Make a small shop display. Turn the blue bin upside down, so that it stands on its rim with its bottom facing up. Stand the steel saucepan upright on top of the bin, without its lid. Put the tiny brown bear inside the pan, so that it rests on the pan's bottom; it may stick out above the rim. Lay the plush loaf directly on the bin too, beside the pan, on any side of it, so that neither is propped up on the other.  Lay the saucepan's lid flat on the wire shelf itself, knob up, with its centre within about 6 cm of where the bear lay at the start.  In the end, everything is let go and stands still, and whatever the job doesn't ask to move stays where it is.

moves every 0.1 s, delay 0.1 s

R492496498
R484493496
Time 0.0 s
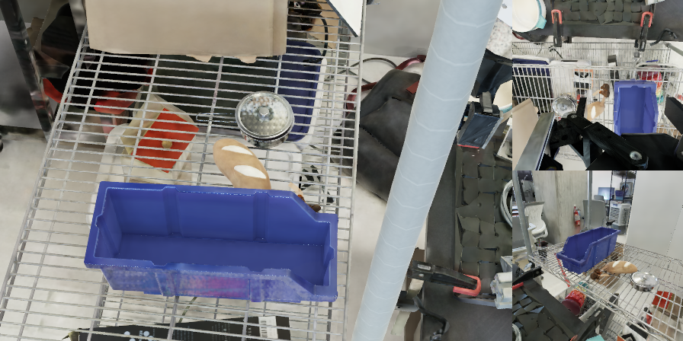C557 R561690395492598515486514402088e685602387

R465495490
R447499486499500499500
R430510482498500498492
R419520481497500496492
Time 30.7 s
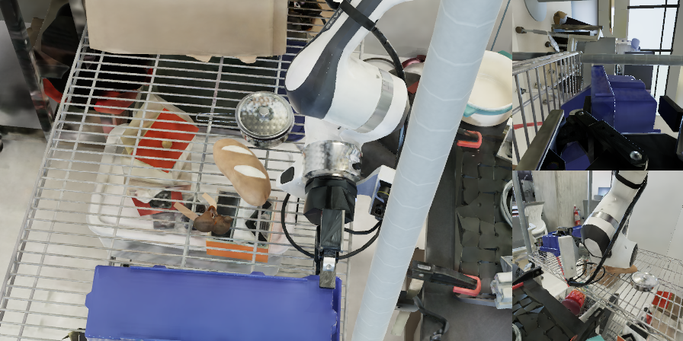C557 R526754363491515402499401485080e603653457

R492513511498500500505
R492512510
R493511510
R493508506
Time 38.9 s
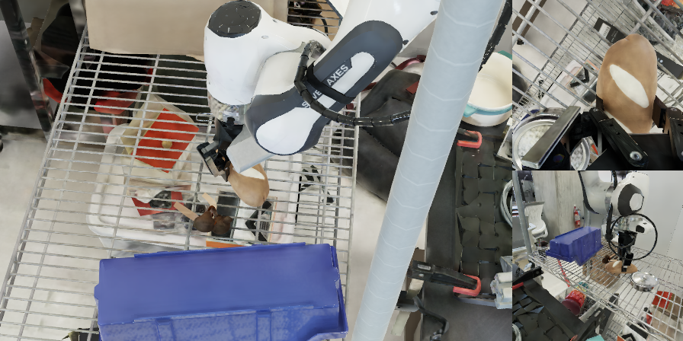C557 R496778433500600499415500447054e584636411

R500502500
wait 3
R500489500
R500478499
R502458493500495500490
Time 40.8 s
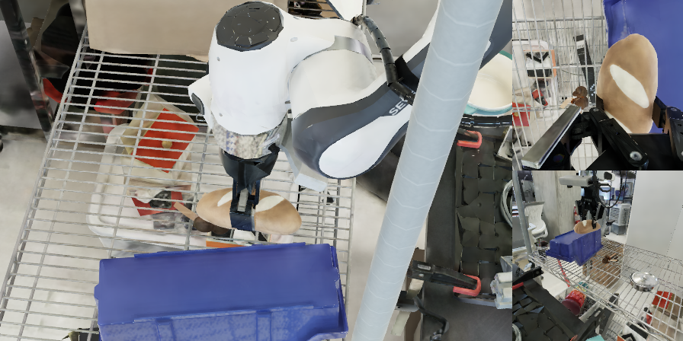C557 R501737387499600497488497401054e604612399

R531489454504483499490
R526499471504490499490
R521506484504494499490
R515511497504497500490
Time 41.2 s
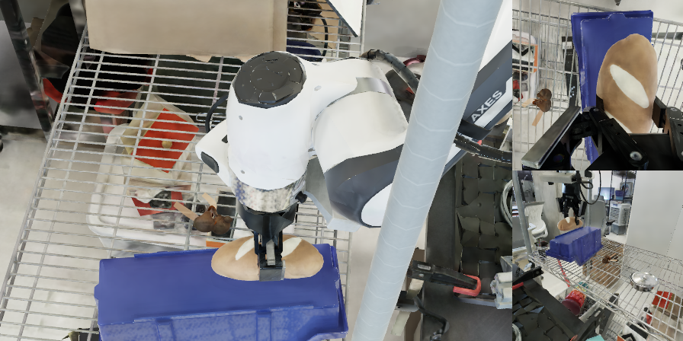C557 R506737370500600497505497400054e606610395

R510515504503499501490
R506517506
R505517506
R504510506503499501490
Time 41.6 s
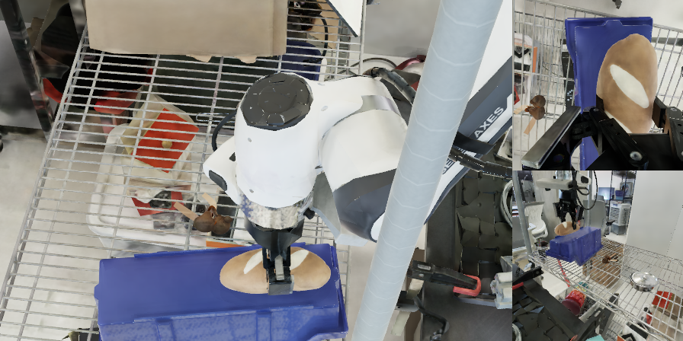C557 R508742368501600497506497400054e605611394

R504503506503499501490
R504498506503499501490
R504497506503499501490
R504498506503499501531
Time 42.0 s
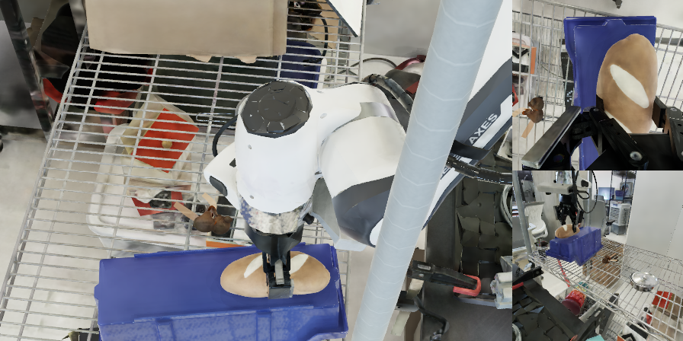C557 R508745369501600497506497400054e603612394

R505498505502500501531
R505499504502500500531
R505497503501500500522
R502495502500500500513
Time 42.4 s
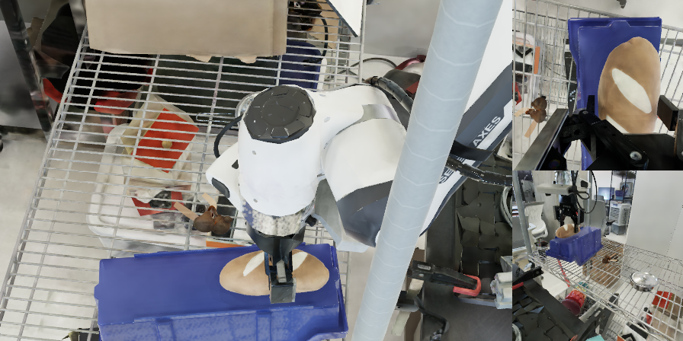C557 R509746370501600500507500400076e603612394

R501494501
R501494501
R501494501
R502495500
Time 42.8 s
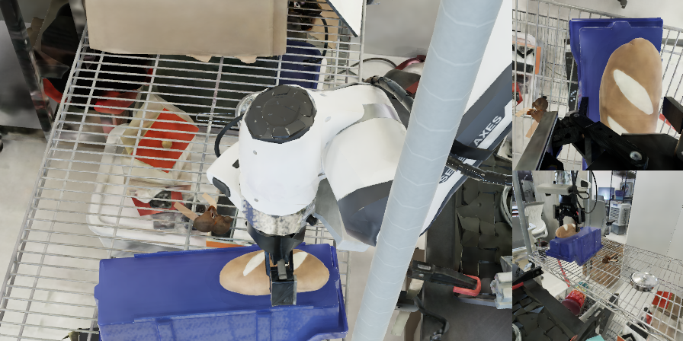C557 R509745370500600500507500400084e603612394

R502497500
R503499499
R502500498
R502501498
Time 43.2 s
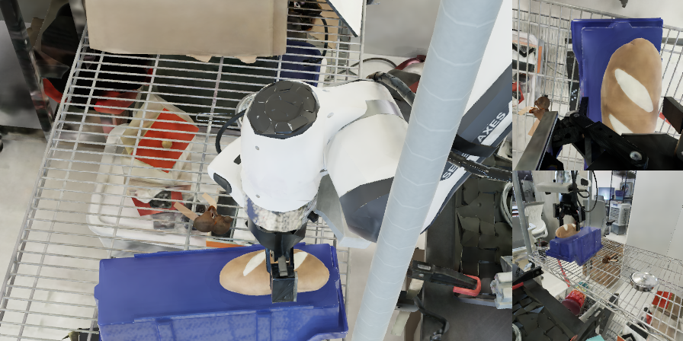C557 R509744370500600500507500400084e604611395

hold
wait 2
R499489500
R499478499
R500468502
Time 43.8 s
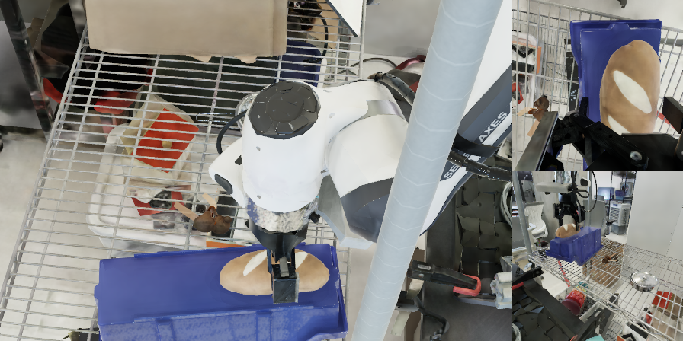C557 R510744370500600500506500400084e605611395

R500461504
R499467520
R498475535
R498488557
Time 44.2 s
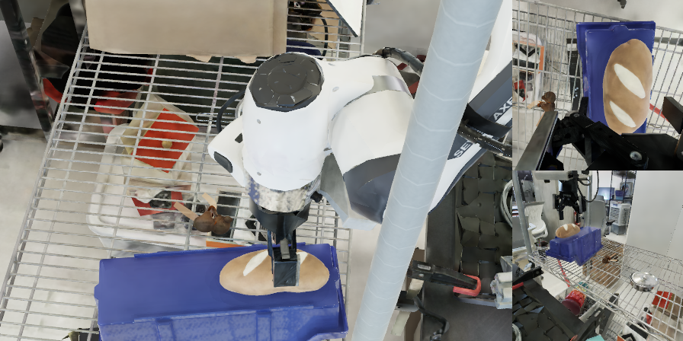C557 R509734373500600500506500400084e609608396

R498499573
R499508582500499499488
R499514585500499499488
R497518583500499500480
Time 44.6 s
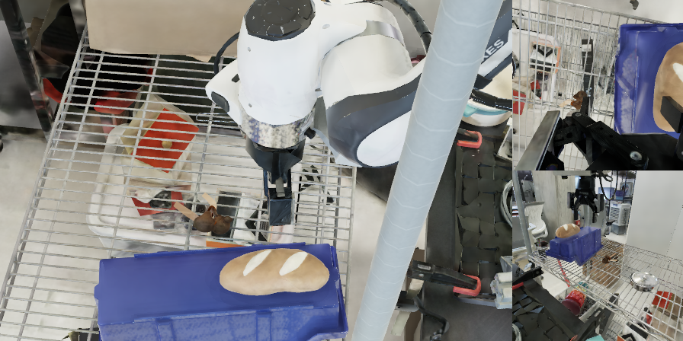C557 R509733394501600500506500400077e611607401

R494523580499499501490
R491530578499499501484
R489535577499499501493
R487541576499499501493
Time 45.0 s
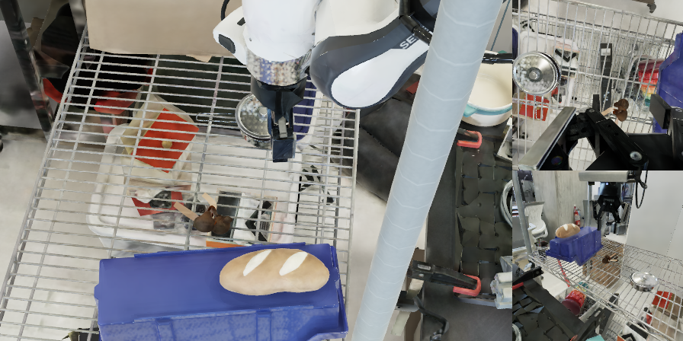C557 R511737420501600500505500400058e610608408

R483544576
R482550574
R481555572
R481556560
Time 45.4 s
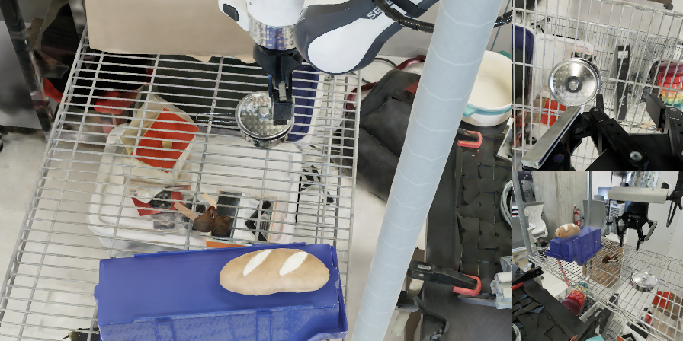C557 R512748443501600500505500400054e604614416

R481555550
R481545534
R482536523
R483523513
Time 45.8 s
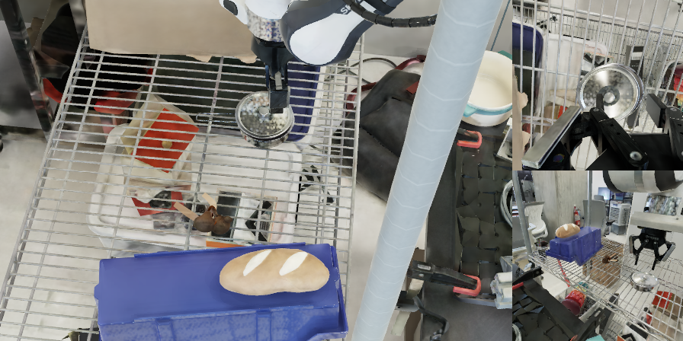C557 R511761457502600499505499400054e598623424

R485514508
R487508506
R488506506
R491506504
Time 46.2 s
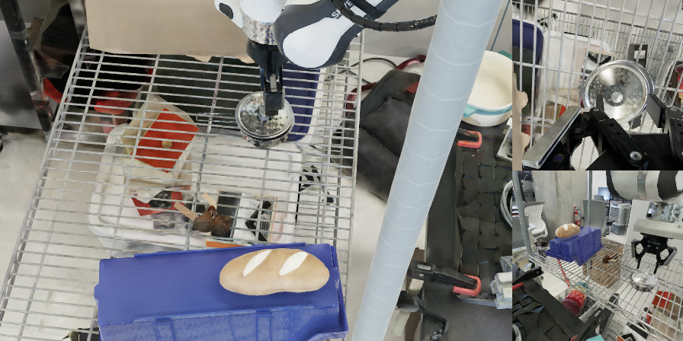C557 R509764459501600499506499400054e595627426

R494506503
R497505501
R499503500
hold
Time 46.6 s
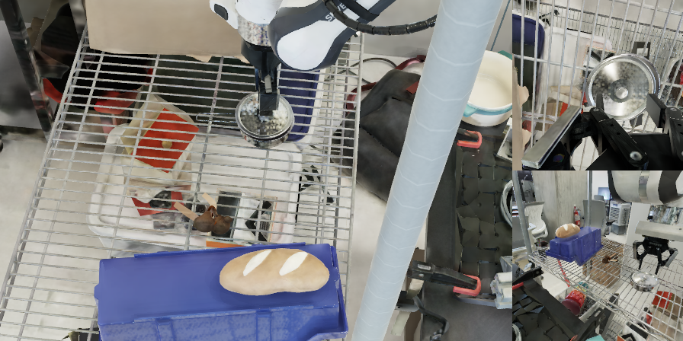C557 R507766460500600499506499400054e594629426

hold
R501498500
R501498500
R502498500
R502498500
R502498499
R502498499
R502498499
R502507498
R503516497
R503522497
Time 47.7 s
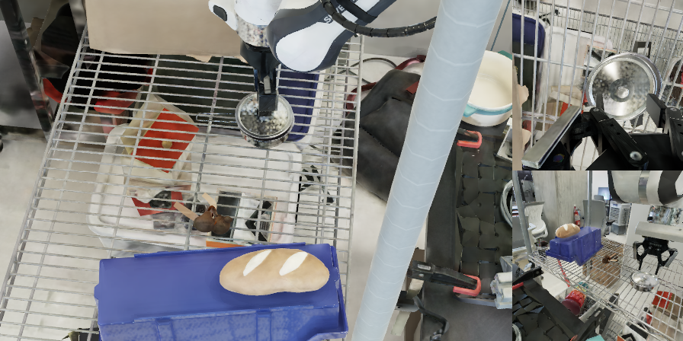C557 R506767460500600499506499400054e593629426

R502526497
R501521498
R500515499
R499508500
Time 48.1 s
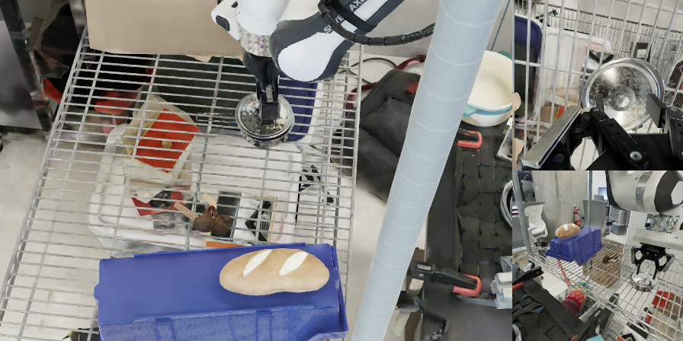C557 R507772459501600499506499400054e592631427

R498505501
R498504501
R498504501
R498504501501500500460
R499505501501500500460
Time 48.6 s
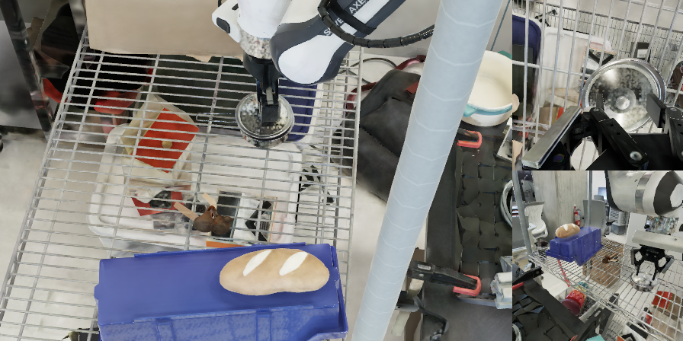C557 R507772459500600499506499400054e592632427

R499504500501500500460
R499503501501500500460
R499501501500500500470
R500501500500500500479
